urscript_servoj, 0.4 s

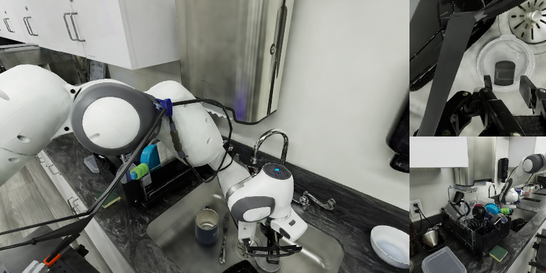R joints -25 59 -13 -92 17 153 19, 534 -423 -71, 3 -8 -100, 92 38 0, 39. Camera 77 -467 618, 73 47 -50, 53 -85 -3
servoj([-0.4445, 1.0233, -0.2270, -1.6143, 0.2987, 2.6769, 0.3321])
rq_move(142)

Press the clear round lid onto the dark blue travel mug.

servoj([-0.4703, 1.0490, -0.2051, -1.5715, 0.3124, 2.6760, 0.3127])
rq_move(141)
